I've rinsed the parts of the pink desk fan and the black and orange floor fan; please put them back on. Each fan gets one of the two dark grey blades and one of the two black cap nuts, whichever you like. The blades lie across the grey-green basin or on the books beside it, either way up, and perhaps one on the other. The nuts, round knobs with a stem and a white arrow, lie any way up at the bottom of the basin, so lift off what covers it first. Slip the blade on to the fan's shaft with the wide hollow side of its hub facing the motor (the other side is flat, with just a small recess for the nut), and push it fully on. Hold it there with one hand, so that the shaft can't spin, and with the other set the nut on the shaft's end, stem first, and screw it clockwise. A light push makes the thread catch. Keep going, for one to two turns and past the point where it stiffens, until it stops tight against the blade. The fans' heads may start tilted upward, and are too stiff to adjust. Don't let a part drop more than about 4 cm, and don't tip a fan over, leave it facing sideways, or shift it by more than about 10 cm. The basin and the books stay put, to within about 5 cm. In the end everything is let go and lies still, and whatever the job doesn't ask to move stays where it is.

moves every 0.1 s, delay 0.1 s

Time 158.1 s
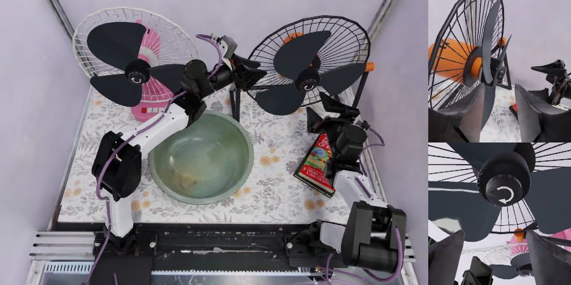C559 R579673390497499600475597501074 L534642397589477539536485408036

R501506501 L501504501
R500504501 L501504501
R500502501 L501504501
L501504501
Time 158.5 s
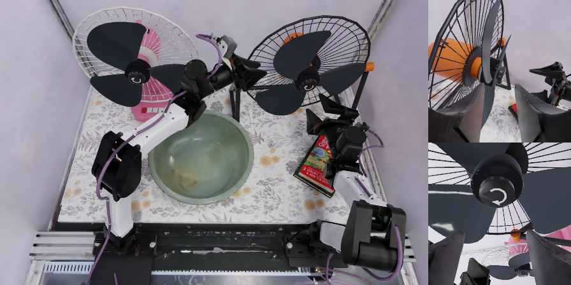C559 R580675390497501600474597499074 L534642397589477539536484408036

L501504501
L501503501
L501503501
L501502501
L501502501
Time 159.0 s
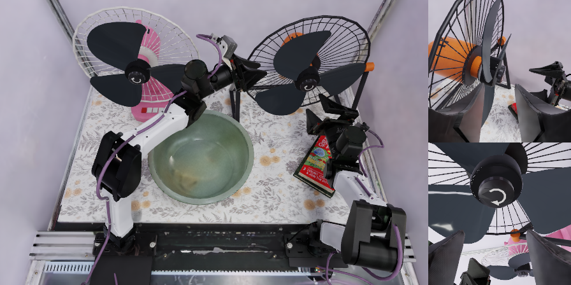C559 R580675390497501600474597499074 L534642397589477539536484408036

hold
hold
hold
hold
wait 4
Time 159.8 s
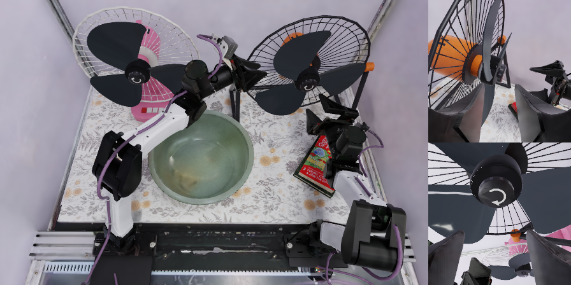C559 R580675390497501600474597499074 L534643398589478539536484408036

L499498499
L499498499
L500498499
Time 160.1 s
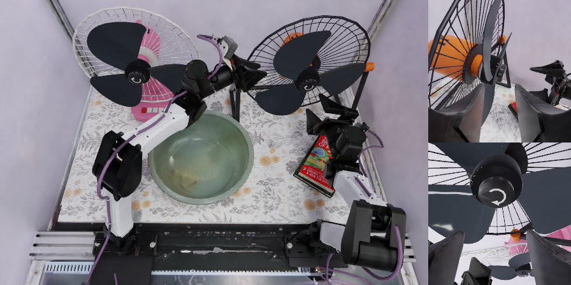C559 R580675390497501600474597499074 L534643398589478539536484408036

done
